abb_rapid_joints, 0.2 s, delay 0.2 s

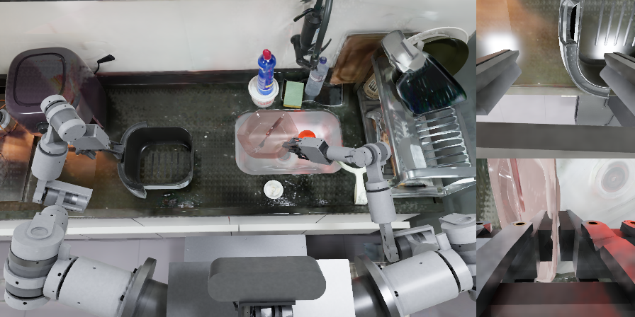R joints 108 -89 -82 -94 32 78 53, 470 -156 66, 40 51 -76, -47 -60 -65, 5. L joints 50 69 -83 -111 -49 139 -51, 392 468 205, -1 -1 -100, -1 -100 1, 74. Camera -14 37 1298, 34 0 -94, -1 -100 0
T_ROB_R: MoveAbsJ [108.3,-89.1,-81.5,-94.2,31.6,78.5,52.9], vmax, fine, tool0;
T_ROB_R: g_MoveTo 5.2;
T_ROB_L: MoveAbsJ [49.7,69.0,-82.8,-111.2,-49.0,138.8,-50.6], vmax, fine, tool0;
T_ROB_L: g_MoveTo 73.9;

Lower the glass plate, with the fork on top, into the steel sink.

T_ROB_R: MoveAbsJ [110.2,-89.0,-83.7,-72.1,31.4,67.5,41.2], vmax, fine, tool0;
T_ROB_R: g_MoveTo 0.0;
